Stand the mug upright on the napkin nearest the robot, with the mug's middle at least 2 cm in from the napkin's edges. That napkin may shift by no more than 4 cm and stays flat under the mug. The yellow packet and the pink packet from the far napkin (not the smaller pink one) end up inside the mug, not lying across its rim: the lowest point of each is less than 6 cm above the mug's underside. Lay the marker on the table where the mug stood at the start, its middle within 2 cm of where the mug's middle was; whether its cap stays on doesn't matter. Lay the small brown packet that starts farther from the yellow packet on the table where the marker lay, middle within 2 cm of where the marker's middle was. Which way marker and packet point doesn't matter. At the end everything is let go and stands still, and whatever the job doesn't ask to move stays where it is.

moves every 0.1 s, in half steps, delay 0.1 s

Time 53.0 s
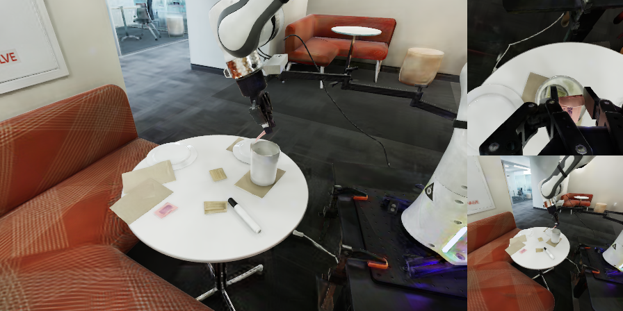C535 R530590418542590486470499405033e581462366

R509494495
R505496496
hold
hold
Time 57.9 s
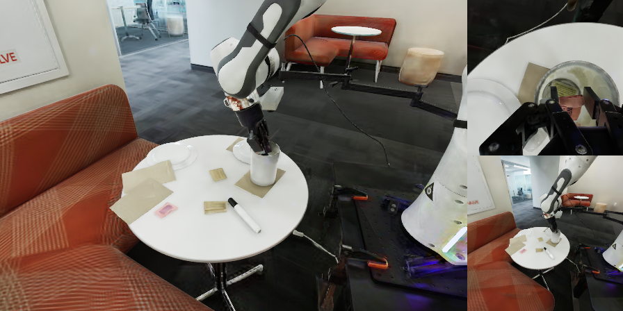C535 R529613419541590486469500405033e569472371

R503500500502500499509
R500500500502500499509
hold
hold
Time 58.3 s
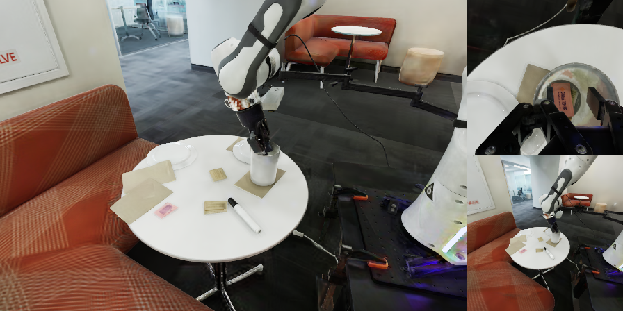C535 R530613418541590486469499405042e569472371

hold
hold
R500470500
R500440500
R500398497504508502500
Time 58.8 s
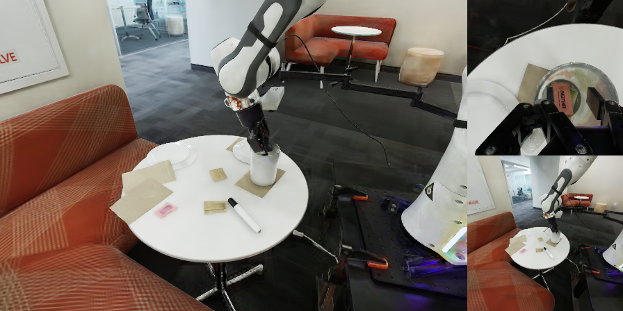C535 R529612419541590486469499405042e571470370

R503364495505516503500
R481382446512534511500
R462416394516550516500
R449484353517558520500
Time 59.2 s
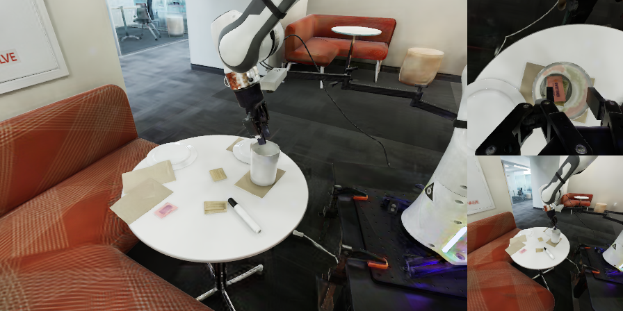C535 R524595415534593486456502410042e579464366

R438540334516562523500
R440588339518564524500
R444614354518566522500
R455608386515558519500
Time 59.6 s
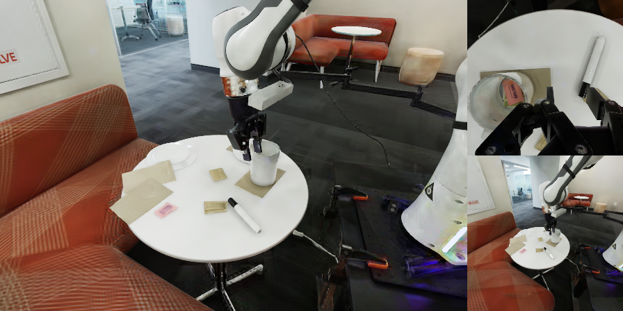C535 R513602390516598487430502428042e584460360

R463596414513548515500
R476564455508532509500
R486538483504520505500
R491518502501510502500
